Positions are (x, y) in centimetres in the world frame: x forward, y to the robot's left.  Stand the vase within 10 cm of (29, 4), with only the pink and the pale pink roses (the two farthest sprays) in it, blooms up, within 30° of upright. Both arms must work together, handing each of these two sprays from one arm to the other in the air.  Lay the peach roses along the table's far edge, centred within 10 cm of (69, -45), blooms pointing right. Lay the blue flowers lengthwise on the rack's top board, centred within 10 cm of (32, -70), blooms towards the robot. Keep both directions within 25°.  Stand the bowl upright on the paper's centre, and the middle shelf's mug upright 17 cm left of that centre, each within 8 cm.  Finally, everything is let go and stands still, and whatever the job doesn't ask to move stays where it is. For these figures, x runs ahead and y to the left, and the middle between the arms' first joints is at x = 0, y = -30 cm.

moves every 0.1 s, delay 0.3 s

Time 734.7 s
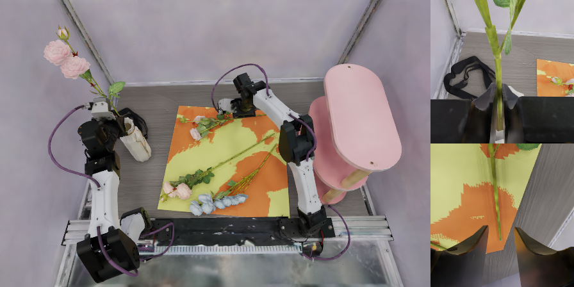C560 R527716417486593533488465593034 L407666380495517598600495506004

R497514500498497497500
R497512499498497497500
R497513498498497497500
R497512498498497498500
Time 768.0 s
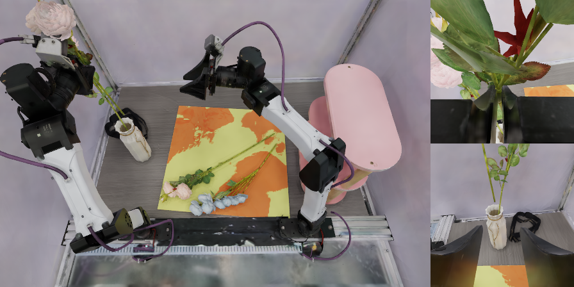C560 R469626377401493511510509599049 L410605375511506599599507488003

R524515485492528493500 L503539500501502502499
R525524488490529492496 L505543501502502503499
R526528490489529491500 L506544502502502505499
R521518494492523494500 L505531503502502504499
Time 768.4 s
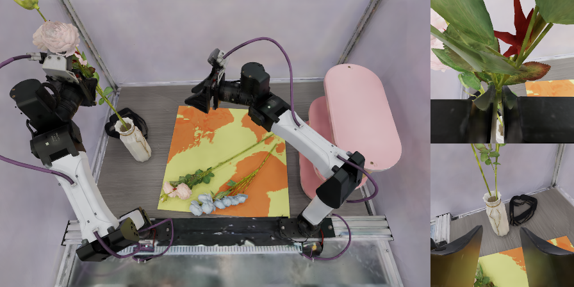C560 R474631370405503530530516594049 L408615374510508599599505489003

R522515495493522495500 L505532505502501505499
R523514494493522496500 L504535506502501506499
R522515491494519496500 L504540505501500505499
R523515488493520496500 L503544504500500505499
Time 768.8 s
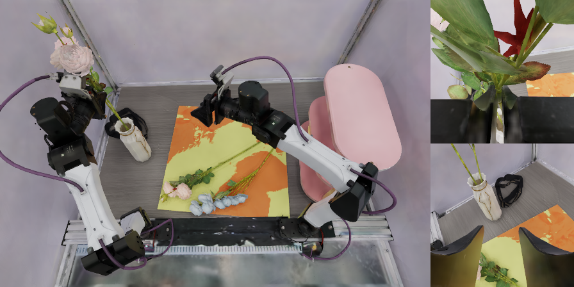C560 R479640366414515549551521583046 L410627373511507599599507488003

R524514488493521497500 L503543505501499506499
R523514489494520497500 L503541504501499506499
R525517488493521497500 L503543504501499506499
R527519489493522496500 L502543505502499506499
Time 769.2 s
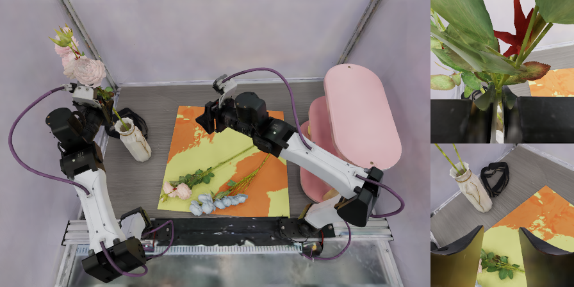C560 R483646363425525561566523572046 L411638374512507599599510487003

R526517490494521497500 L502540504502499505499
R528521487493523496495 L502541504501499505499
R531525486492526495495 L500538503502499505499
R535530483491528494495 L498536502502499504499
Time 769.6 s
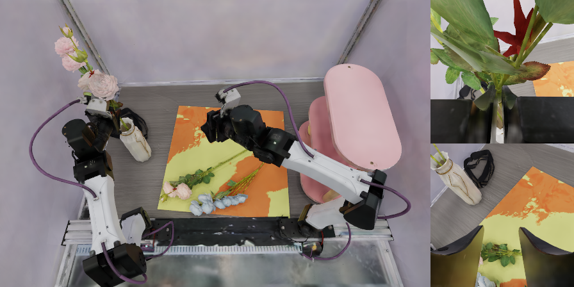C560 R487653359437534570578523558046 L412651375512508599598514487003

R538534482491530494500 L497533501501500503499
R533526488494524495500 L498521500501500503499
R534526489495524495500 L499515500501500503499
R535528488495525495500 L499515499
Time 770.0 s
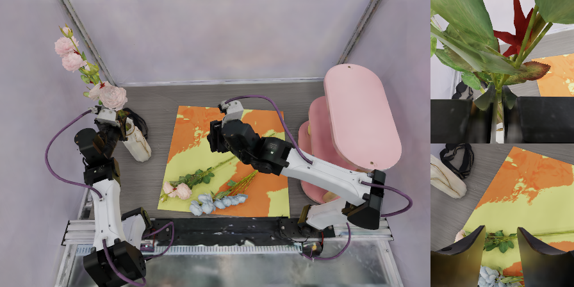C560 R492661353454544577589523540041 L412662375511508599598516488003

R530525489496522495500 L499516499
R531531487495523493500 L499516498
R533536487495524492500 L500514498
R531531489496521492500 L500514498
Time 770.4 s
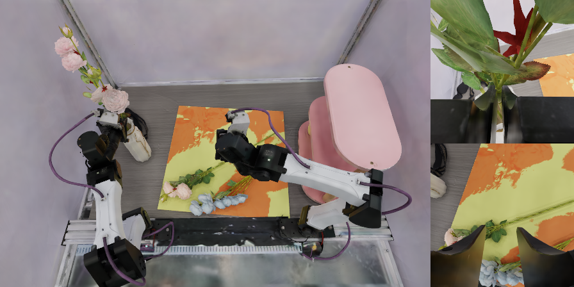C560 R499669349471551581596522520041 L412664376511506599598518488003

R533530487497522492500 L501515498
R535530486498523492500 L501515498
R533526488499521492500 L501513498
R534528486499522491494 L500508499
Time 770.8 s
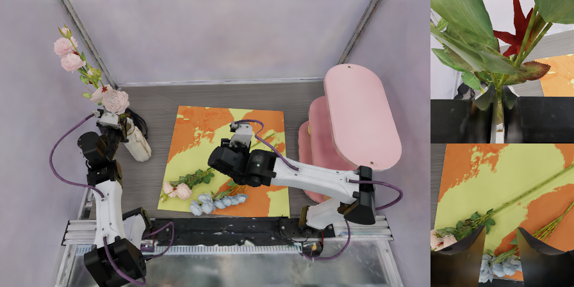C560 R505679345489559580599517501041 L412664376511505599598518489003

R536528485499523491494 L500503500
R533522487500520491500 L500500500
R533525486500520491500
R534527485500520491500
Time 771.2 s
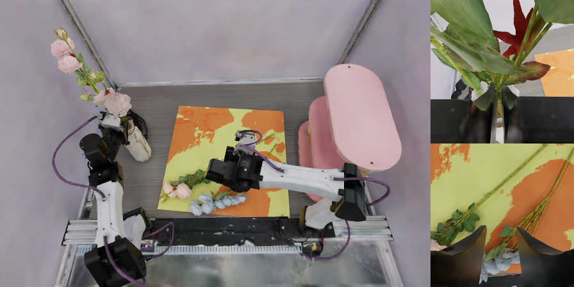C560 R510688340507564577598511482038 L412667375511508599598518488003

R531524486500516491500
R527527488499512492500
R521524492500508494500
R517523494500506494500
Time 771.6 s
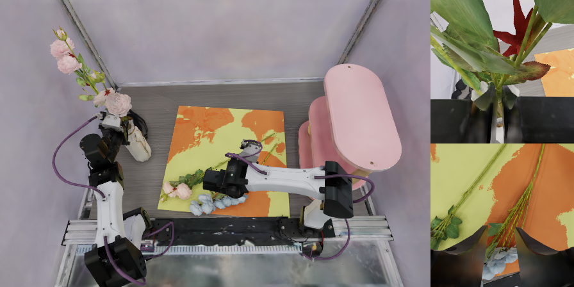C560 R516697336524565572593506463035 L412668375511508599598519488003

R513521495500504495500
R509518496501502496500
R508512497501501497500
R506509498
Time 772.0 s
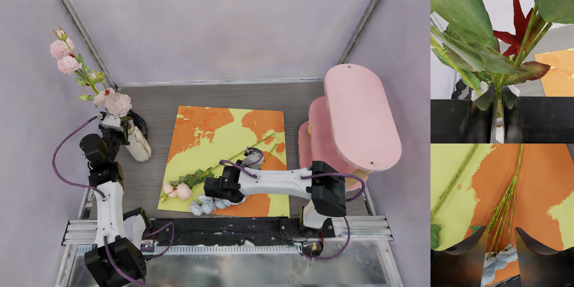C560 R521705334533565568589502455035 L412668375511508599598519488003

R505508498501500497500
R506509498501499496500
R507510498501499496500
R507510498501499496500
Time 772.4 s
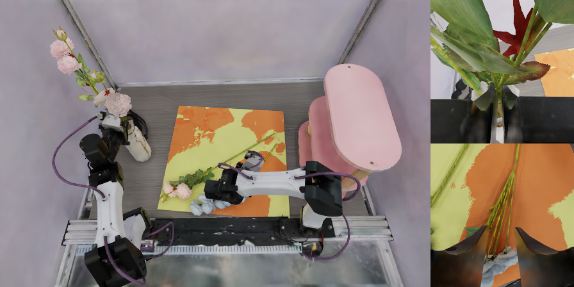C560 R521709334534565567588502453035 L412668375511508599598519488003

R507508498501499496500
R506505499501499496500
R507502499501499496500
R507501499501499496500
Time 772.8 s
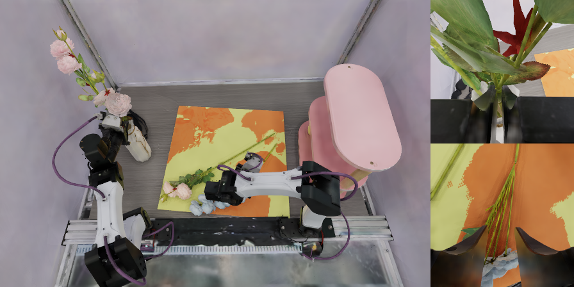C560 R521712334535566567588502453035 L412668375511508599598519488003

R508500498501499496500
R508500498501499495500
R508499498501499496500
R506498499501499496500
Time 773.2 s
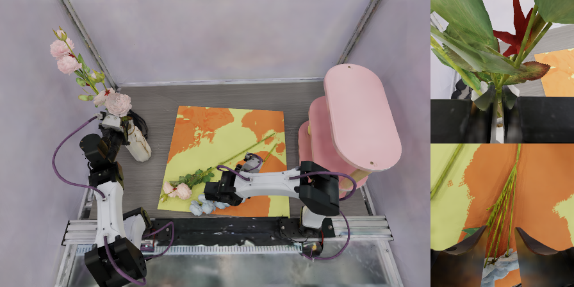C560 R521713334534566567588502453035 L412668375511508599598519488003

R506498500501499496500
R505497501501499497500
R503498502
R502498502
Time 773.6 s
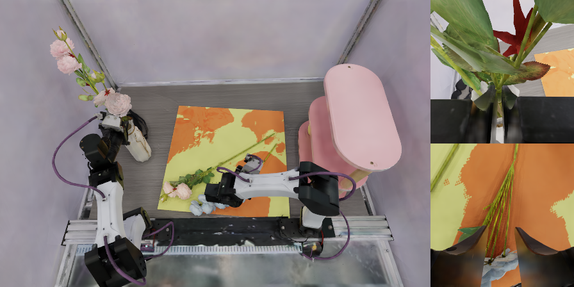C560 R522714333535565567588501453035 L412668375511508599598519488003

R501498502
R500498502
hold
hold
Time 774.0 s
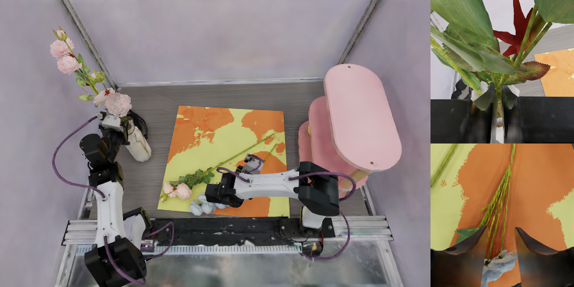C560 R523714333536564567588499453035 L412668375511508599598519488003

hold
hold
R501502501500500500494 L500500500500500500529
R503505502500501500494 L500500500500500500529
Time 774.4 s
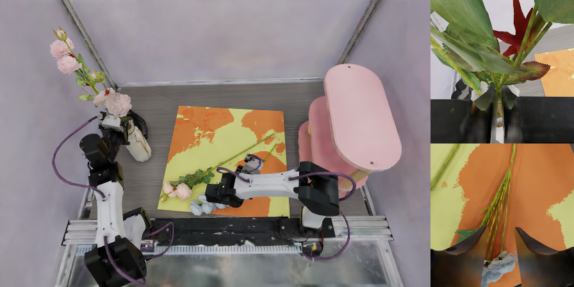C560 R523713333536564568588499453035 L412668375511508599598519488003

R503506503 L500500500500500500524
R503507503501501501495
R501508504501501502495
R500508505
R499508506501502503495
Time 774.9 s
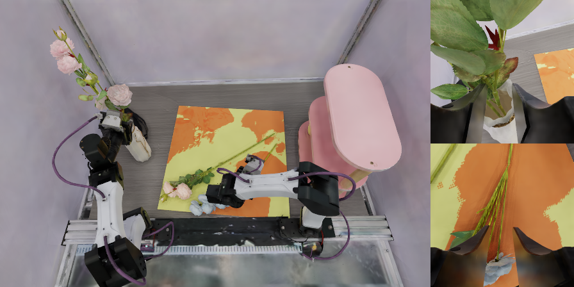C560 R524714333537563568589498454030 L412668375511508599598519488030

R499508507501502503495
R499508506501502502500
R500509506501502502495
R499509506501502502495
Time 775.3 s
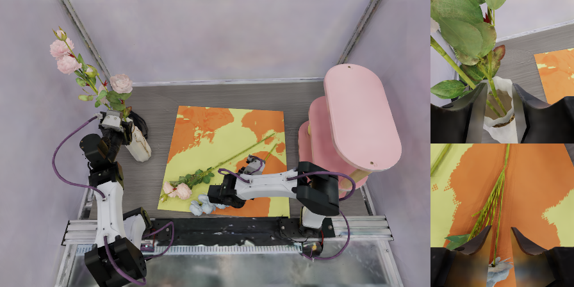C560 R526716334538562568588497453023 L412668375511508599598519488030

R500510506501502502500
R499510506501502502500
R499511505501501502500
R498510505
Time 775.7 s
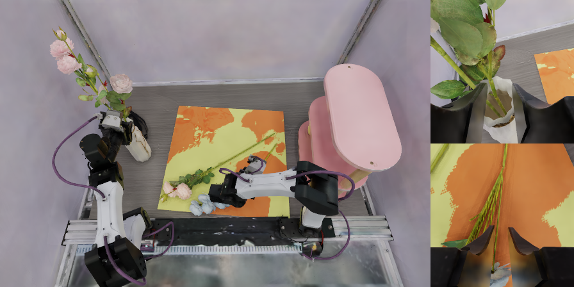C560 R527718334540562568587497451017 L412668375511508599598519488030

R497511504
R496511504
R496511504
R496512503
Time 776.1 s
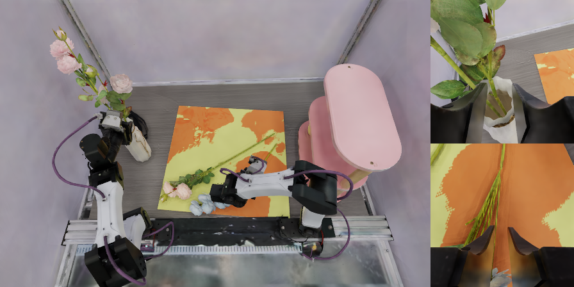C560 R528720335540562568587497451017 L412668375511508599597519488030

R496512503
R496511503
R496509503
R496505503
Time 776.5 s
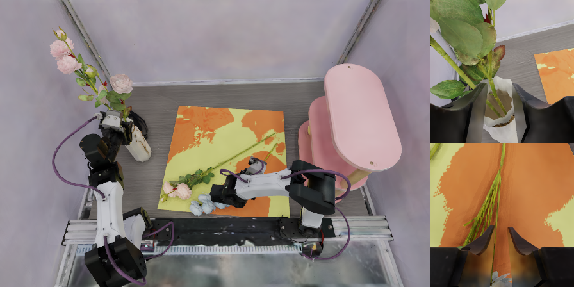C560 R528722335540561568587498451017 L412668375511508599597519488030

R496504503501501502483
R497503503501501502483
R497503503500501502490
R497503502
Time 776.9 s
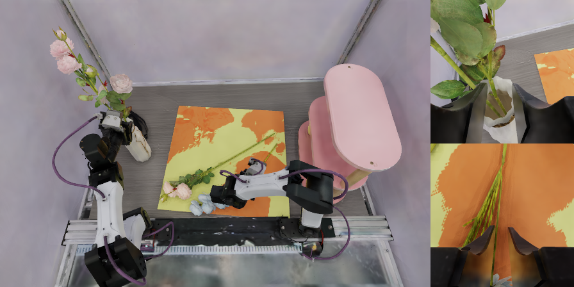C560 R528724335540561568587498451014 L412668375511508599597519488030

R497502502
R497502501
R497502500
R498502499
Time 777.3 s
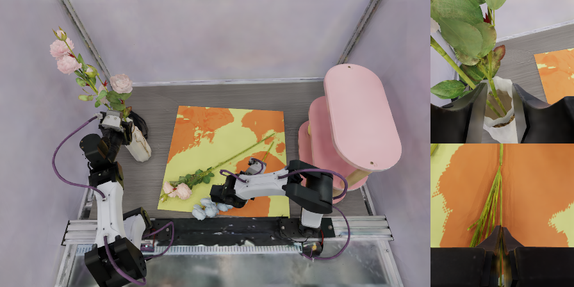C560 R527724336540561568587499450001 L412668375511508599597519488030

R498502499
R498502499
R498502499
R499501499
hold
R500500500
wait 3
R500495500 L499500496
R500490500 L498500491
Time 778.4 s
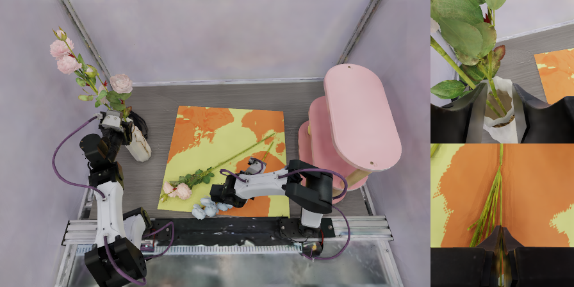C560 R527724336540561568587499450001 L412668375511508599597519488030

R501476501 L496499480500500500506
R501463502500500501499 L496501470499501500506
R505450506500498501499 L497510467496500498509
R511441509501497500499 L500521469492500496505
R517443511501496498499 L502530475490500494500
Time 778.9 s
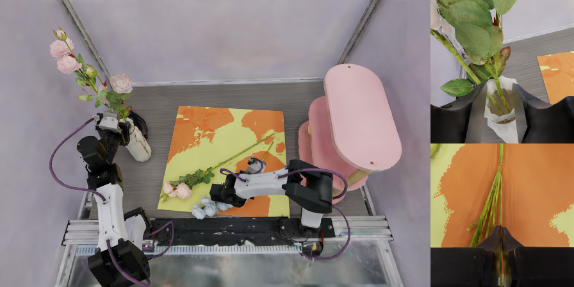C560 R527724337540562568587499450001 L410664373509504600597520491033

R521444512501495496499 L500541480486497491500
R522446514501494495499 L499544482485494489500
R523444516501493495499 L498543482485492489500
R519453513502494496499 L497539486487492490500
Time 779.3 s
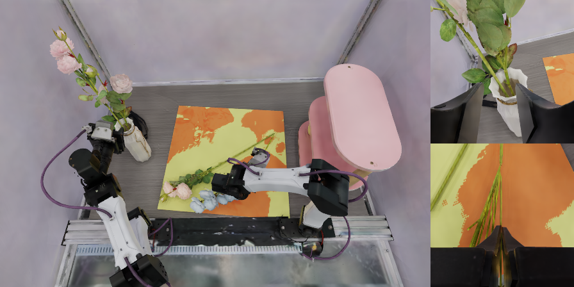C560 R528711340536564568587503451001 L408660363505500600597523495040

R519452512503493495499 L493540485487489490500
R520452512503493495499 L491542485486487489500
R522446515503493495499 L490543482486485488500
R520452513504495497499 L492538485487488489500
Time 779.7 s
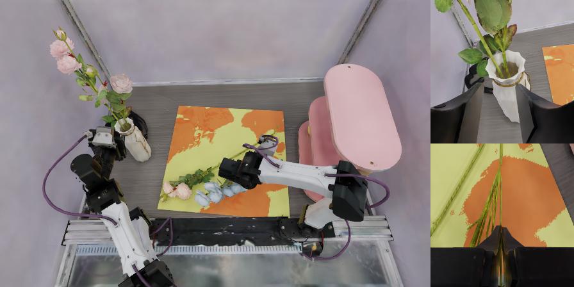C560 R532700344534565568589502454001 L408665359500507600598519499040

R521451512504494497499 L493540485487488488500
R522452511503493496499 L493540484487487488500
R524448514503494496499 L492542482486485488500
R519454510503495498499 L494537484488488490500
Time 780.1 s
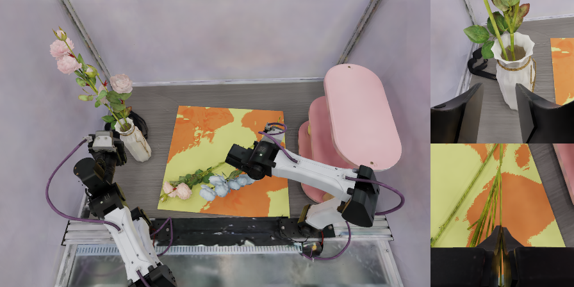C560 R536689348531564570591502458001 L405670355490514599599514508040

R519455508503494498499 L494538484488488489500
R520456507502493497499 L494540483487487489500
R522451509502493498499 L493541480487486488500
R518457506502494500499 L495537483488488490500
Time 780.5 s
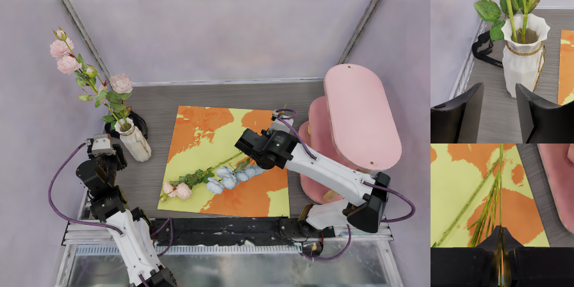C560 R541678352530563572592501461001 L403675351480521596598509519040

R518457505502493500499 L495536483489488490500
R518458505501492500499 L496536483489488490500
R520453508502492500499 L495537482488487490500
R516459504502493501499 L497533485489490491500
